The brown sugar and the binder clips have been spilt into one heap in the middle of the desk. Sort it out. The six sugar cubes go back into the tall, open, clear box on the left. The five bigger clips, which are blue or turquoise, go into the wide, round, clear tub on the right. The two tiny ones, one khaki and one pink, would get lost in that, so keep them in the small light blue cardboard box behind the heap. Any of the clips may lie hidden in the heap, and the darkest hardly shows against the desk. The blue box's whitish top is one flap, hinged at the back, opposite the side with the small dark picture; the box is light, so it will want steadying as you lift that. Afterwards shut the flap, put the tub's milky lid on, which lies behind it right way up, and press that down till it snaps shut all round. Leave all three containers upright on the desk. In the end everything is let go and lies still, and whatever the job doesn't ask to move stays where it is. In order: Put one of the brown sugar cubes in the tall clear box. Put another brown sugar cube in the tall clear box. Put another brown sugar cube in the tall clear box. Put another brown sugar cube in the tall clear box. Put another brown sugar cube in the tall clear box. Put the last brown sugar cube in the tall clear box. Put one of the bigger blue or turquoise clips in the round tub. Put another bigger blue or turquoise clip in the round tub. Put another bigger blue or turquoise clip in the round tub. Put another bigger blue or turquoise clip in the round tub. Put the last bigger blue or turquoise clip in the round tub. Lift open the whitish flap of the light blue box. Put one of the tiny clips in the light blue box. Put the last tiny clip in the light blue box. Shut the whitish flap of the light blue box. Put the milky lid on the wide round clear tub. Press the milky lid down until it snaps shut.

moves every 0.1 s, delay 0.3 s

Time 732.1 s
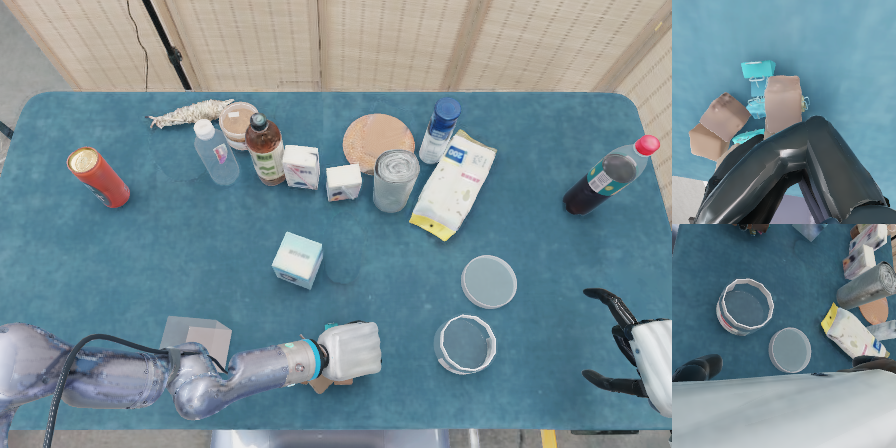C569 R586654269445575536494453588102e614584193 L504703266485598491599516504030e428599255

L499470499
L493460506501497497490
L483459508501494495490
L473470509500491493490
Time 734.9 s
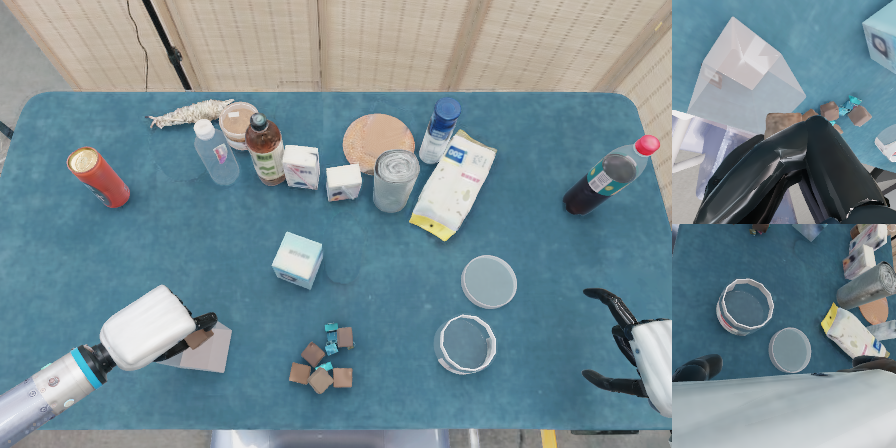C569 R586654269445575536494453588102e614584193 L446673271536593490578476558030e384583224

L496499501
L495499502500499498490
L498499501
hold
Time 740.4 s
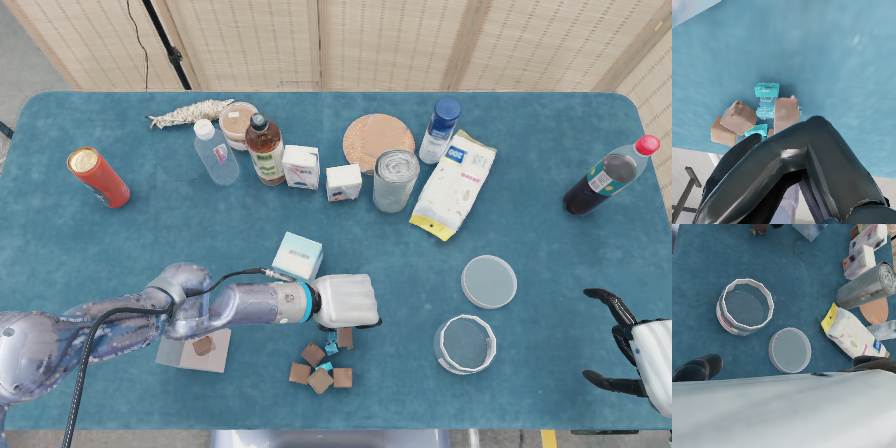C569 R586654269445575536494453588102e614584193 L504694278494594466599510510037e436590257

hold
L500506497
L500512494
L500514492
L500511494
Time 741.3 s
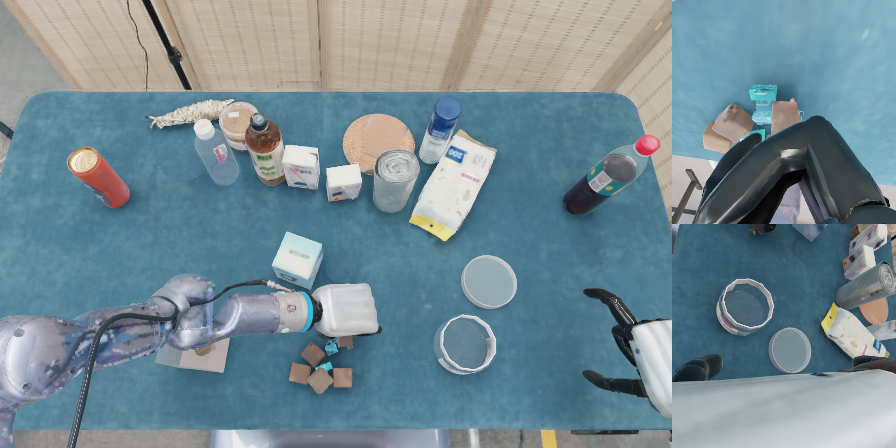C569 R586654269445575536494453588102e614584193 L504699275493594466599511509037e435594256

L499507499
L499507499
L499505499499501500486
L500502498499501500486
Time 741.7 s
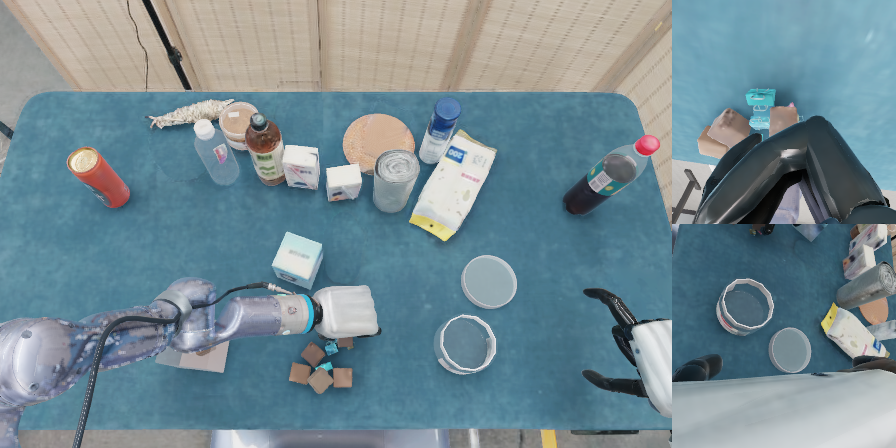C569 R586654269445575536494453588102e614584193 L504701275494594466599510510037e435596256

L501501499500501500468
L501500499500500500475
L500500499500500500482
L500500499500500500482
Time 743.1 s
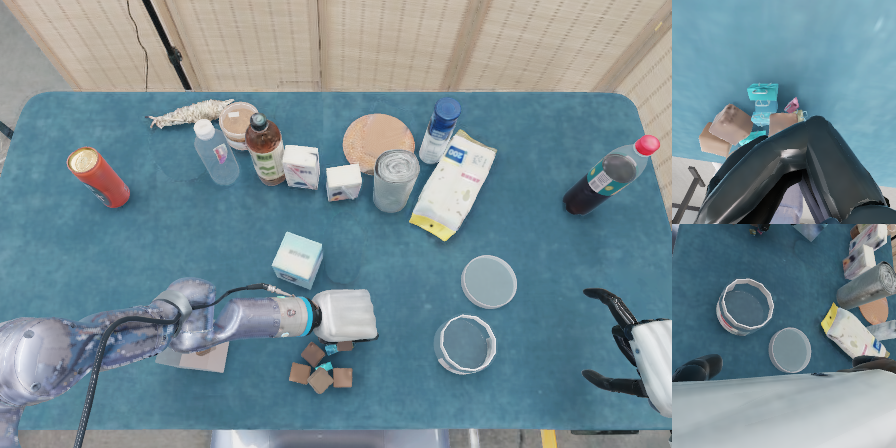C569 R586654269445575536494453588102e614584193 L504697273493593465599511508003e432592256

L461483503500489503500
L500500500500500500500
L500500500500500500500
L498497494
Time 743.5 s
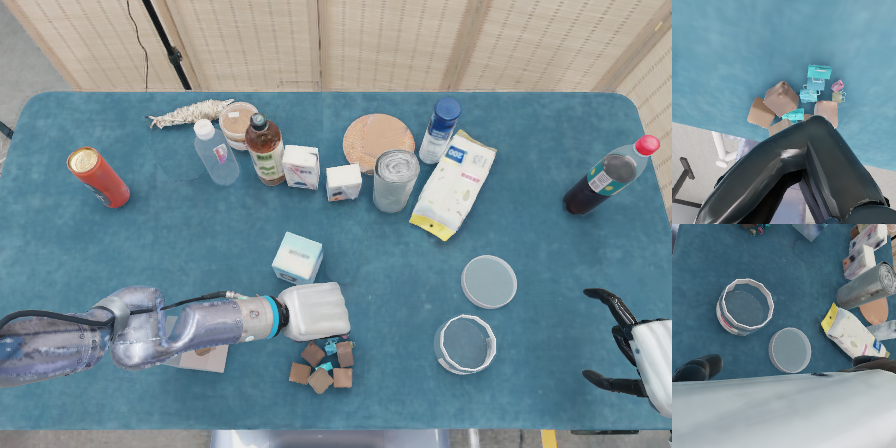C569 R586654269445575536494453588102e614584193 L489687272494593464597515521000e422581254

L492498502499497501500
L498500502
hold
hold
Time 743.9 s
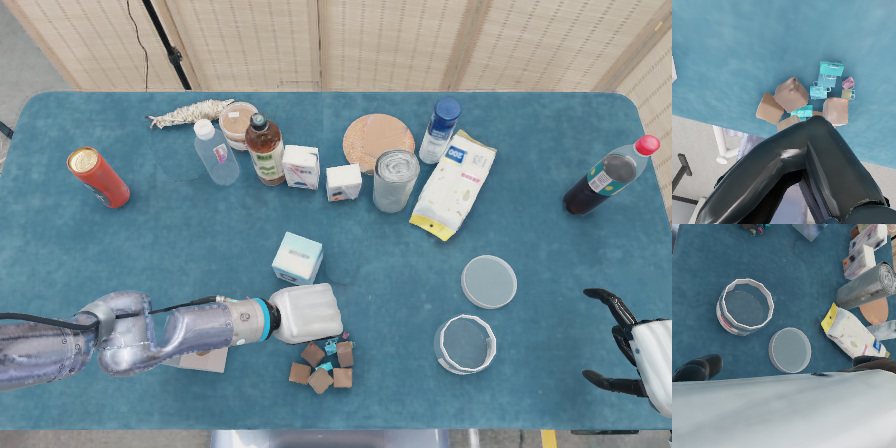C569 R586654269445575536494453588102e614584193 L489687272493593464597515520000e419581253

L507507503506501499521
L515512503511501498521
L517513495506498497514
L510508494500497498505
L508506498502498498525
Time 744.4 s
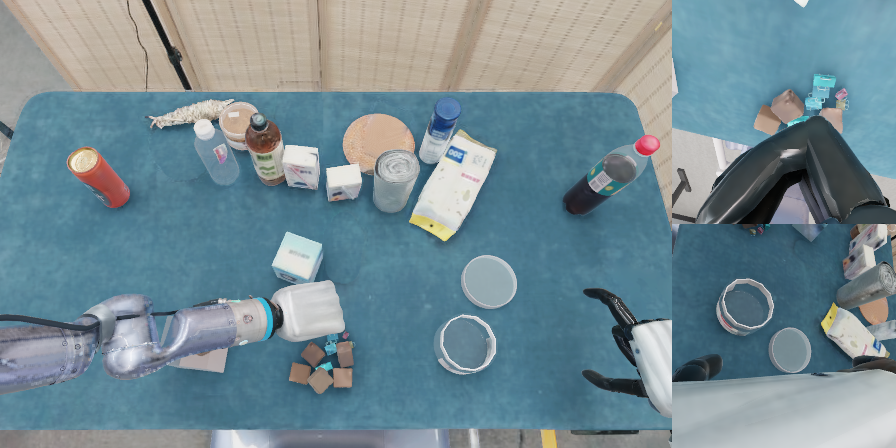C569 R586654269445575536494453588102e614584193 L492689275492597477598512518015e417584252

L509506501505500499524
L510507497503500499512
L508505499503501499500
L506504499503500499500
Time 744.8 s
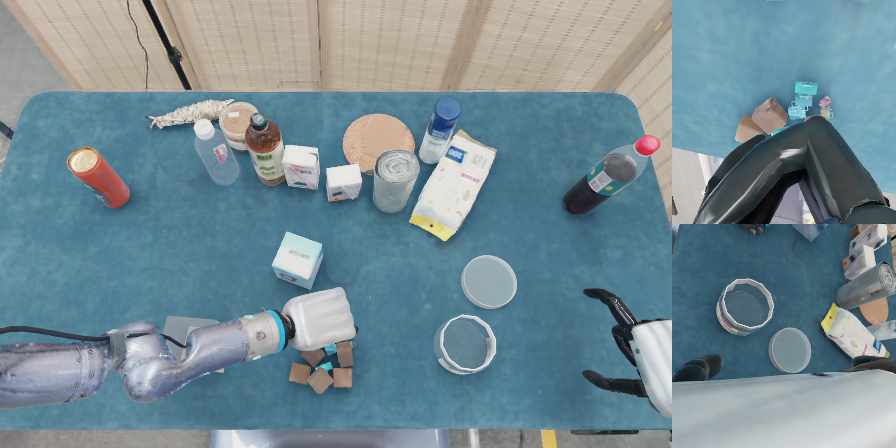C569 R586654269445575536494453588102e614584193 L495692274494598482597510520036e416591252

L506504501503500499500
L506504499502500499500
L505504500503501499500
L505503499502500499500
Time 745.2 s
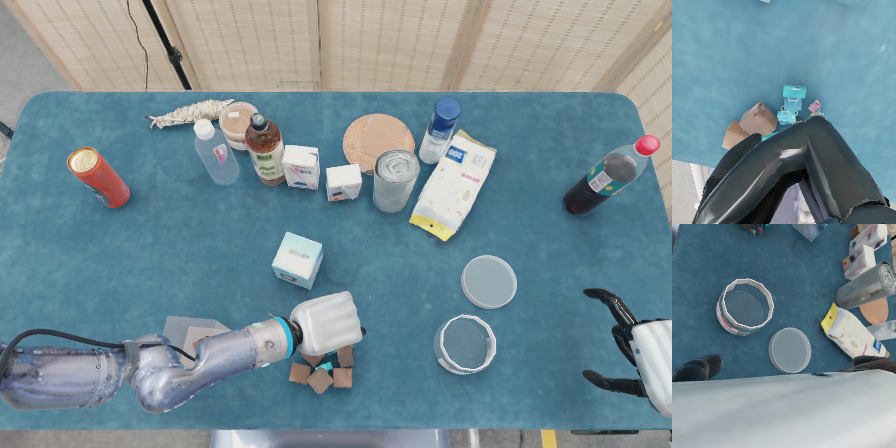C569 R586654269445575536494453588102e614584193 L498694274495599487598508520037e419594253

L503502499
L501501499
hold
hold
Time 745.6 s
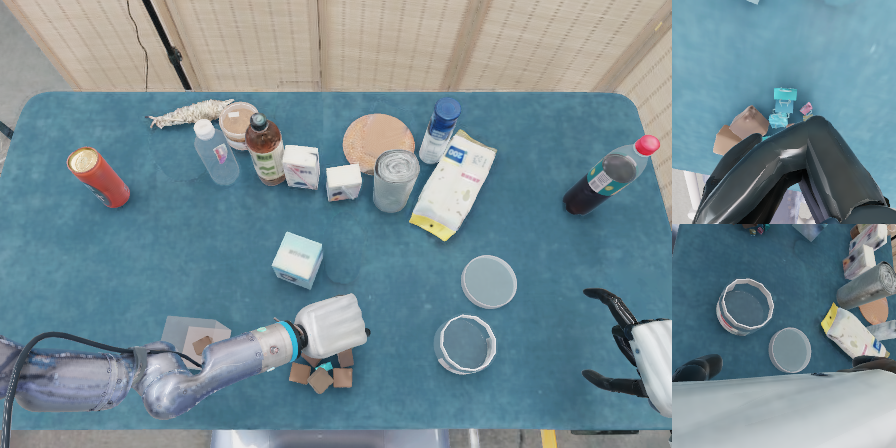C569 R586654269445575536494453588102e614584193 L499695274495599490598506520037e421596254

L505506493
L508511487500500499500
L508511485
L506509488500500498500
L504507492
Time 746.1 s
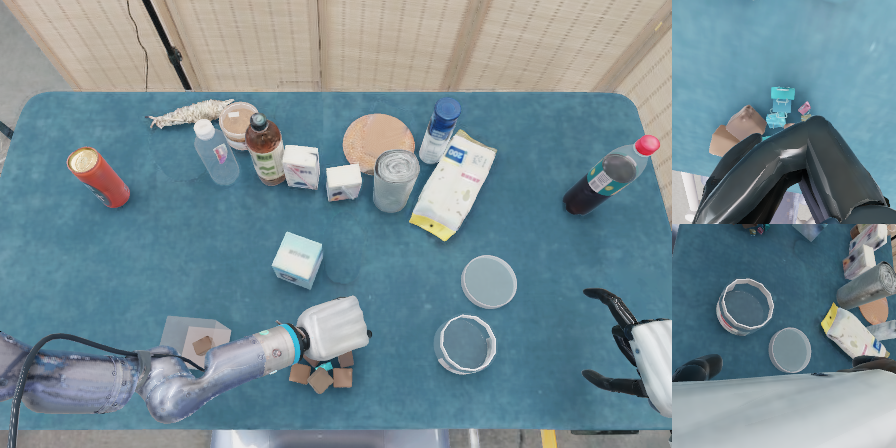C569 R586654269445575536494453588102e614584193 L501697272496600491598506519037e422598254

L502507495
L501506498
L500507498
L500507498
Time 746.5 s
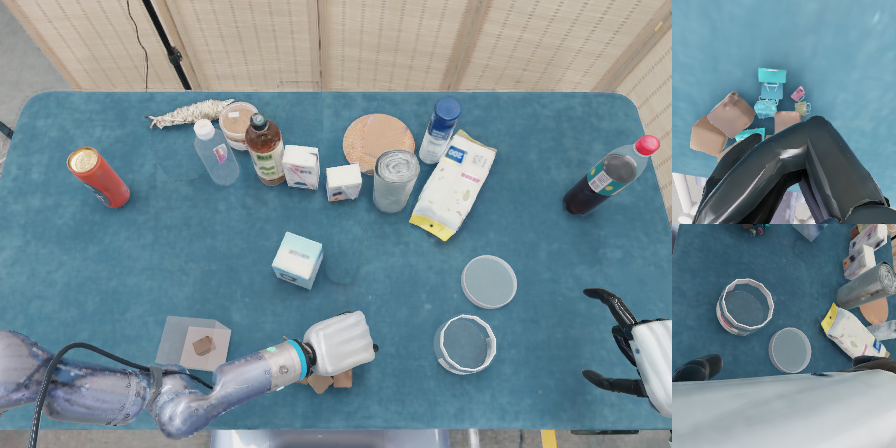C569 R586654269445575536494453588102e614584193 L503700269498600491598504519037e424602253

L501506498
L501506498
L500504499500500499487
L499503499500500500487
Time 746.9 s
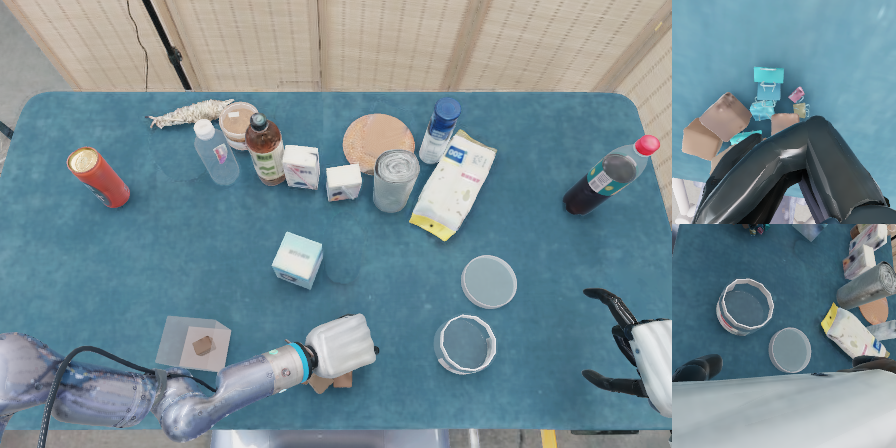C569 R586654269445575536494453588102e614584193 L503703268498600491598504519037e424604253

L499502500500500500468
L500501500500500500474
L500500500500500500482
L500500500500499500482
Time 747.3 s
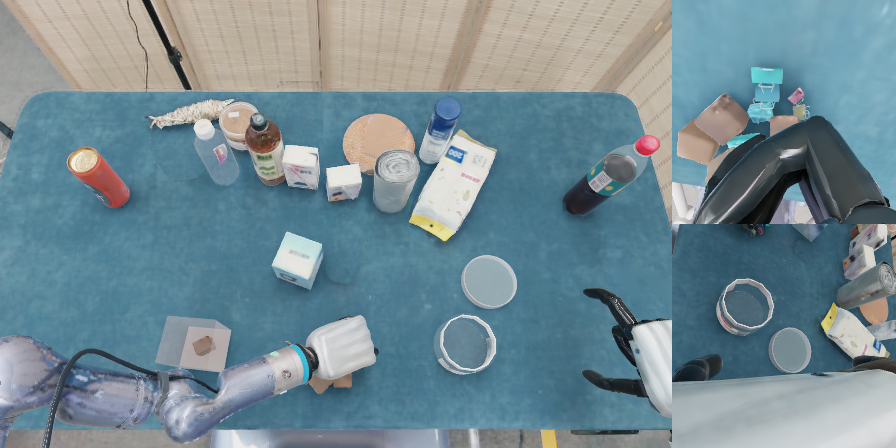C569 R586654269445575536494453588102e614584193 L503704268498600491598504519023e424606253

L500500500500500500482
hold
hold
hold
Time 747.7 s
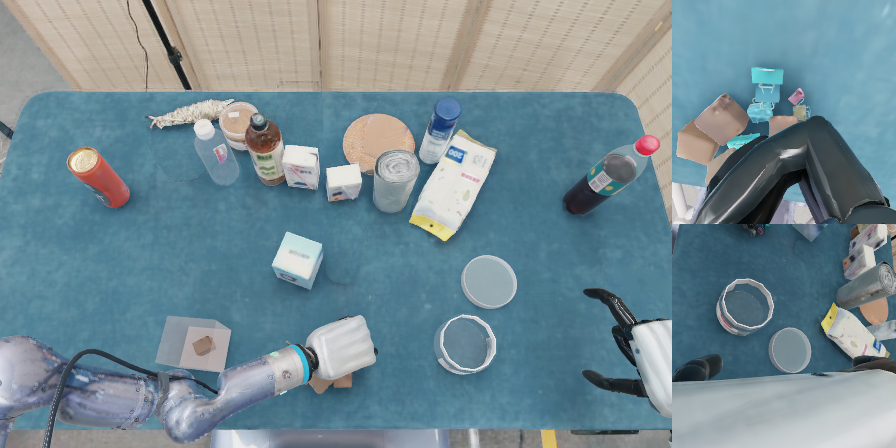C569 R586654269445575536494453588102e614584193 L504704268498600491598504520023e424606253

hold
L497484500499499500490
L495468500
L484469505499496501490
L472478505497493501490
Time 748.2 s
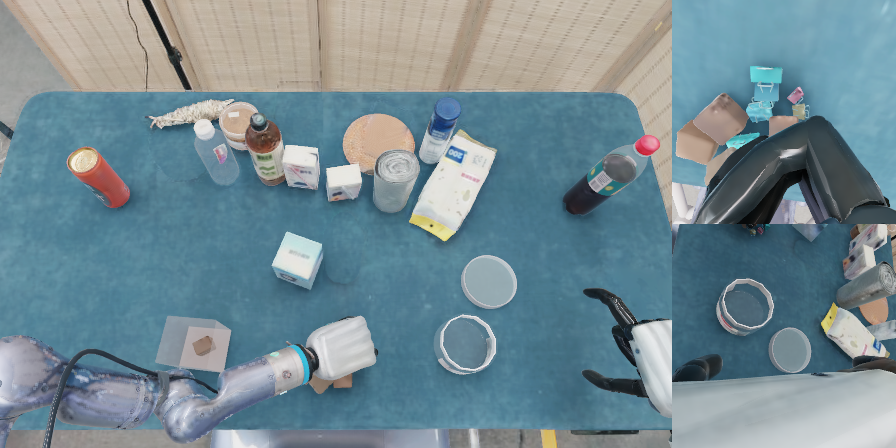C569 R586654269445575536494453588102e614584193 L503702266498599490598504520023e423603253

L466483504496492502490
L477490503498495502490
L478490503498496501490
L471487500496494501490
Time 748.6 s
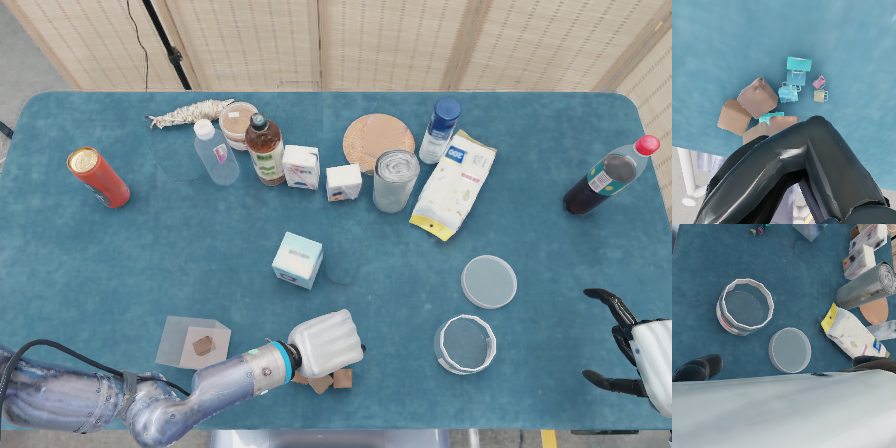C569 R586654269445575536494453588102e614584193 L494691267498599486596506527023e418593253

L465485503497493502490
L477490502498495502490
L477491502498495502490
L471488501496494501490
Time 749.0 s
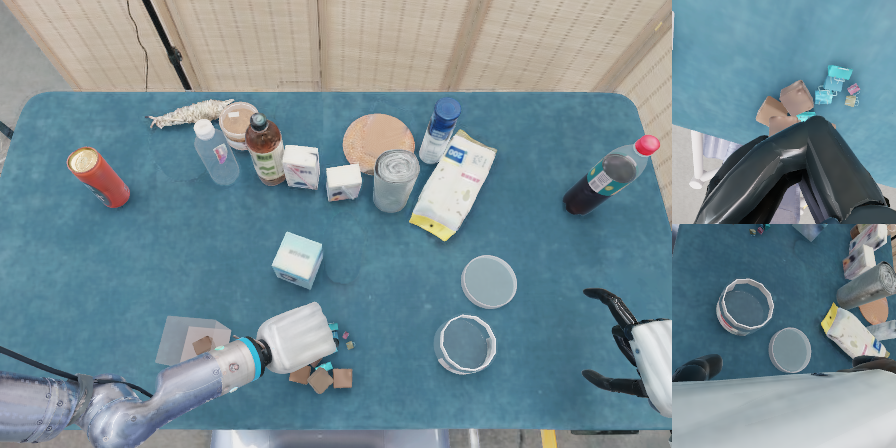C569 R586654269445575536494453588102e614584193 L484686268498598481594509534023e411585249

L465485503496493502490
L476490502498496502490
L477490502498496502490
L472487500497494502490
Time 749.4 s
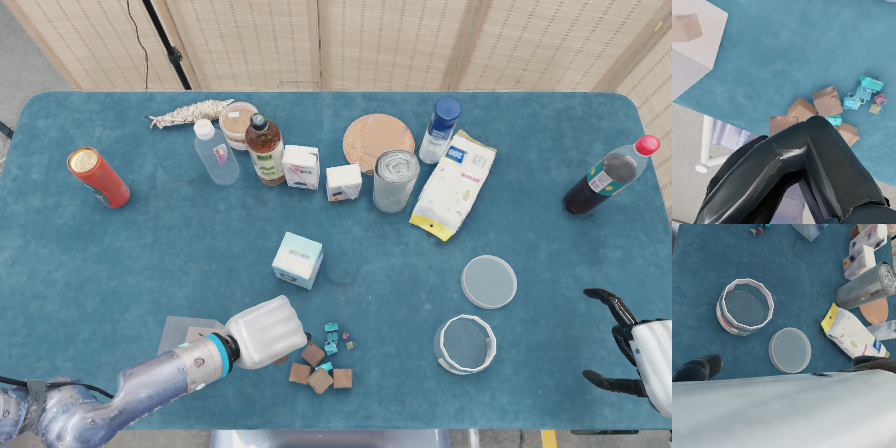C569 R586654269445575536494453588102e614584193 L473682268498597475590513541023e405577244

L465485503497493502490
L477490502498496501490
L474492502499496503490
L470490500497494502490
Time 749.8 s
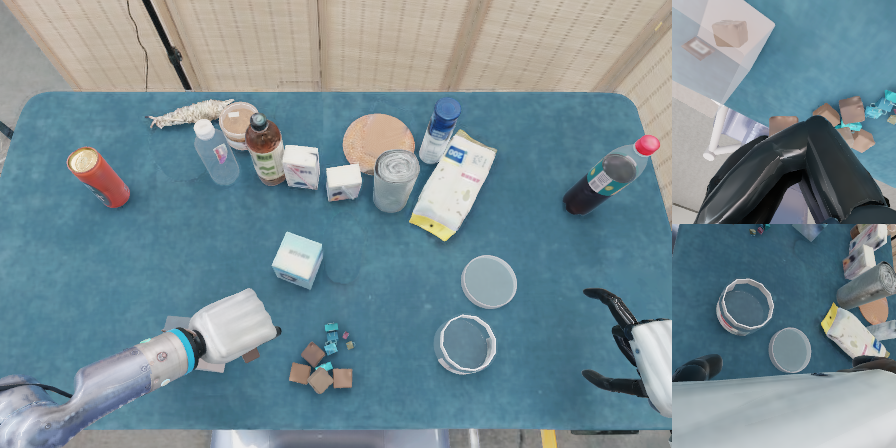C569 R586654269445575536494453588102e614584193 L462677268499595470586516548023e399570237

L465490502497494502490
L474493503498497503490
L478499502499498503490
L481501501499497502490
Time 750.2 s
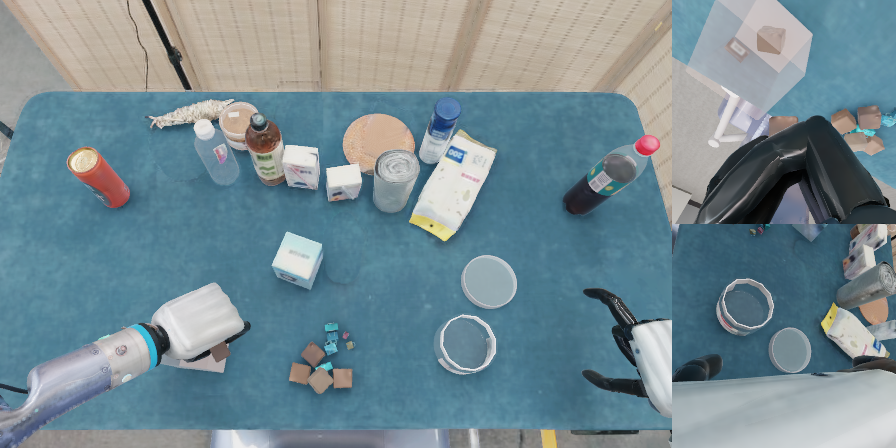C569 R586654269445575536494453588102e614584193 L451673268501594465581520555023e394564230

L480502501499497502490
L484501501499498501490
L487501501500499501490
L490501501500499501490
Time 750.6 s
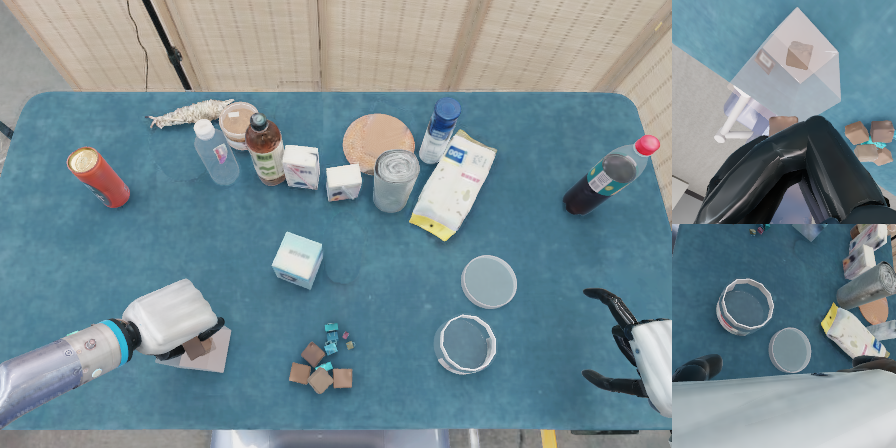C569 R586654269445575536494453588102e614584193 L444673269500593462578523558023e392562226

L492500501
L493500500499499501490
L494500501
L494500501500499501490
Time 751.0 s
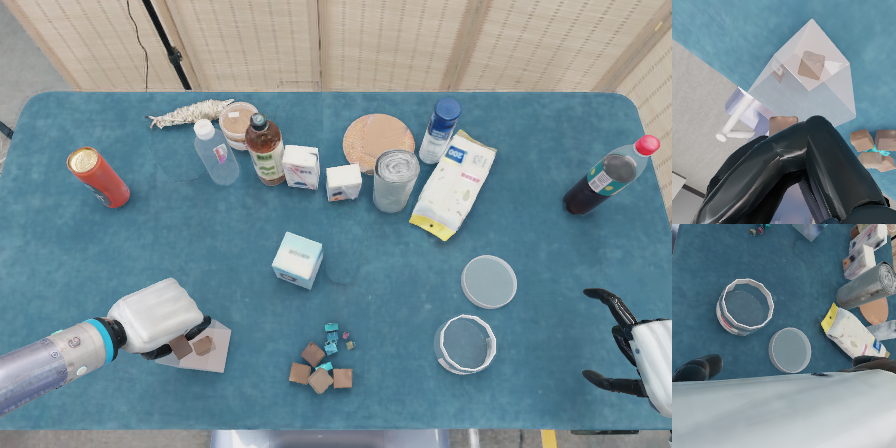C569 R586654269445575536494453588102e614584193 L439673269500592462577525559023e393561225

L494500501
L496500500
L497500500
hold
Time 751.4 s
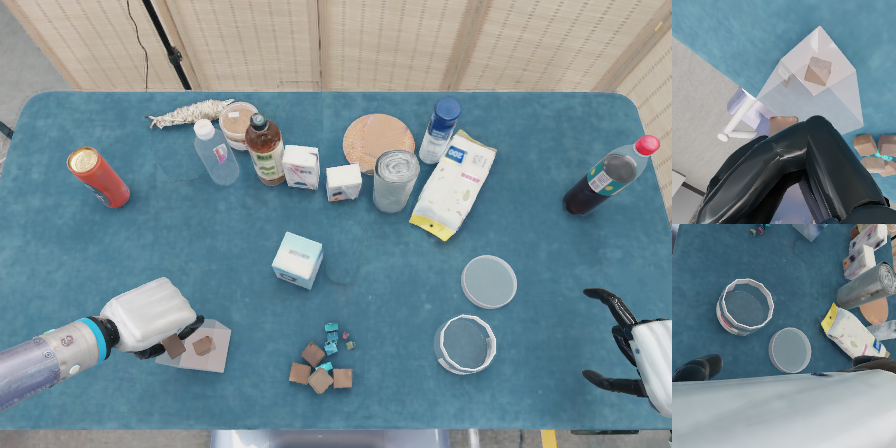C569 R586654269445575536494453588102e614584193 L437673269500592461576525560023e393560225

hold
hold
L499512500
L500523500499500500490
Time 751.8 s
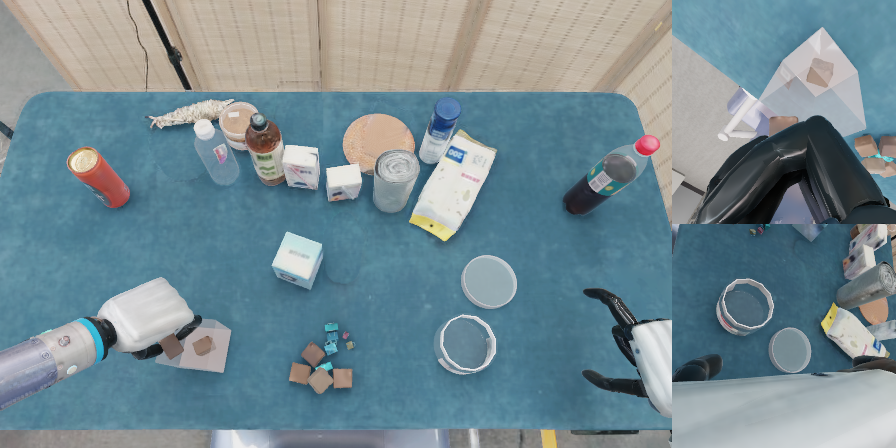C569 R586654269445575536494453588102e614584193 L437673269500592461576526560023e392562225

L502529497497499499490
L502529499
L502517498499499499515
L503506497499499499515
L502500500500500499511
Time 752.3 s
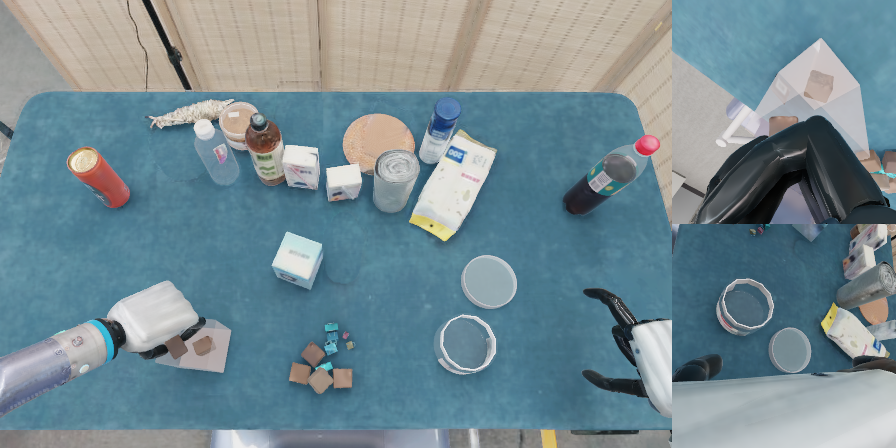C569 R586654269445575536494453588102e614584193 L436684270499592461576526559023e390568227

hold
hold
hold
hold
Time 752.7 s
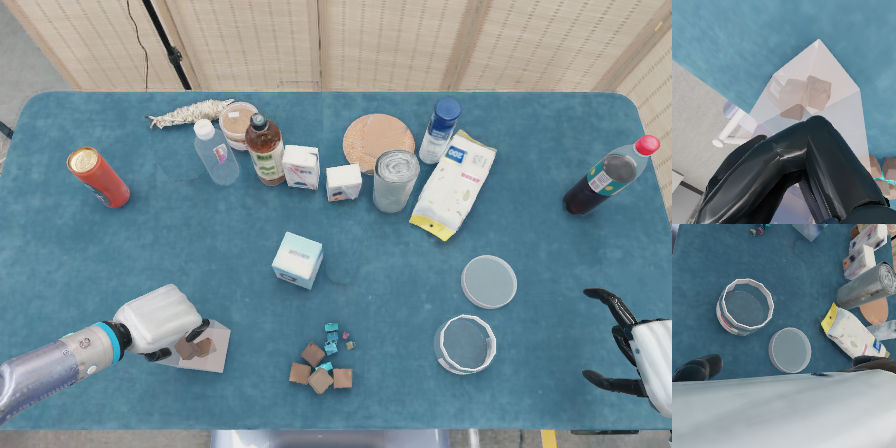C569 R586654269445575536494453588102e614584193 L436685269500592460576526560027e390571228

L507482499500504501500
L512464498500507502500
L518472500502514504506
L522488499502519505506
L527497495500521505507
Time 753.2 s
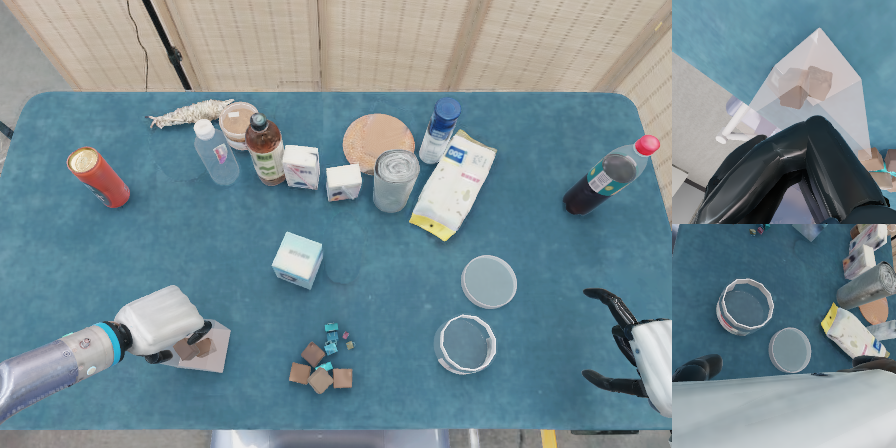C569 R586654269445575536494453588102e614584193 L440678268498591459578527557027e393567229

L528501496501521505506
L528506496501521504505
L527510495500520504500
L528511495500520504505
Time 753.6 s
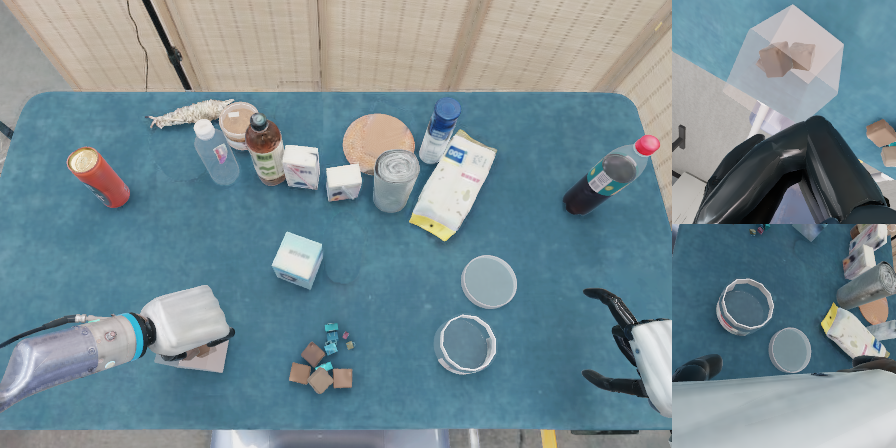C569 R586654269445575536494453588102e614584193 L450675267481591463589532534033e403560235

L529511495500520504505
L528512494500520504506
L528513494500520504505
L527513494500520504505
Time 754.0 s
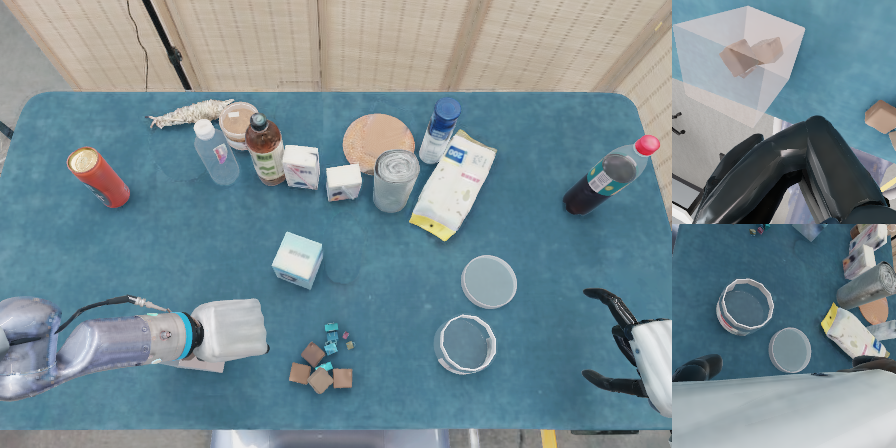C569 R586654269445575536494453588102e614584193 L461679265467590470592537508035e415562244

L528512493500521504505
L528512493499521505506
L528512493499521505505
L527513493500521504505
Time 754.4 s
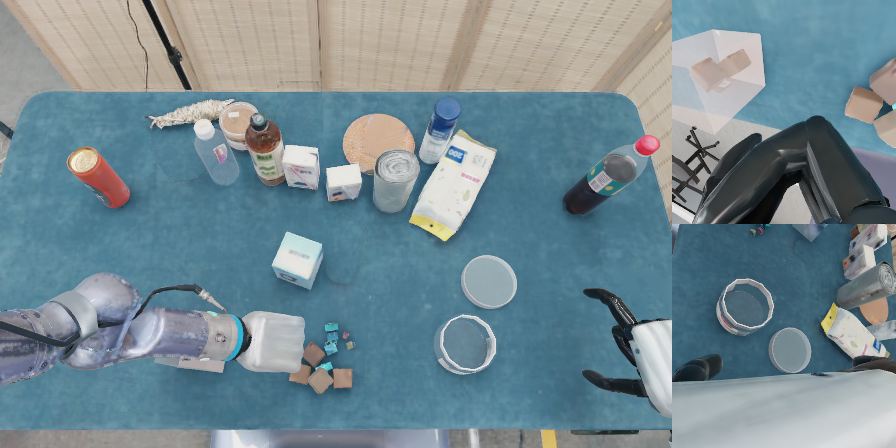C569 R586654269445575536494453588102e614584193 L472684263455587482589542483038e431565250

L526513493500520504505
L524512493500518504505
L520510494500516504505
L515508495499513503500
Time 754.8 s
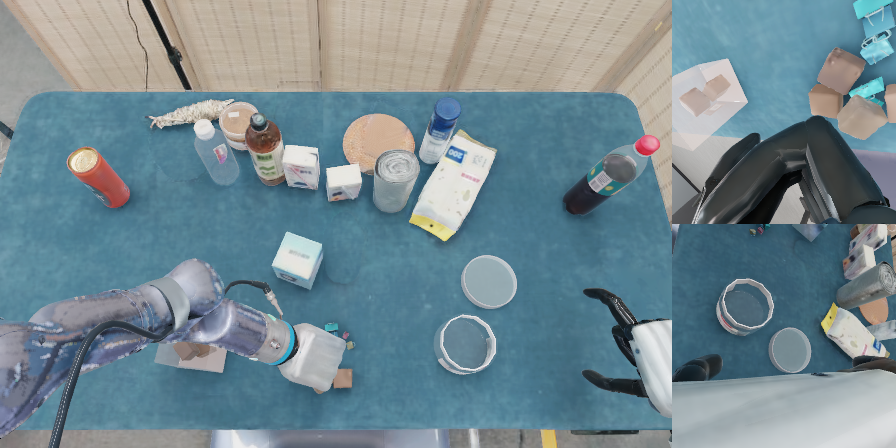C569 R586654269445575536494453588102e614584193 L484689262446584496578548459041e449569252

L508505497499507502500
L506504497500506502505
L507504498500507502505
L507504498500506502500
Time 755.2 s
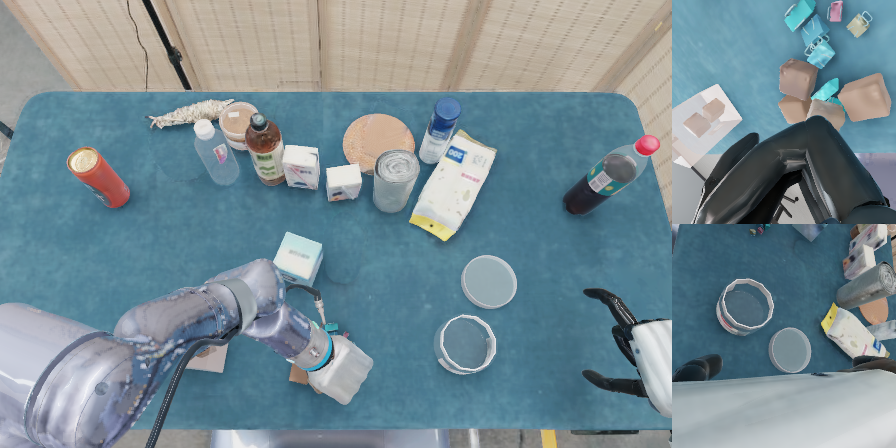C569 R586654269445575536494453588102e614584193 L491692260443582505568550446042e460574251

L505503498500505501500
L504503498500504501500
L504503499500504501500
L504502499500504501500
